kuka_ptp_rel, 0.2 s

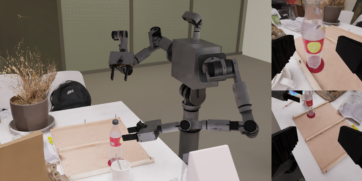R joints 162 -93 -82 -94 36 118 -9, 418 -37 355, 34 58 -74, 86 -50 0, 71. L joints 92 64 -72 -105 -17 11 -21, 490 332 183, 75 -58 -31, -61 -79 0, 71. Camera 942 1673 928, -32 -88 -34, -94 35 0

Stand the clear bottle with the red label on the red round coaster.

END
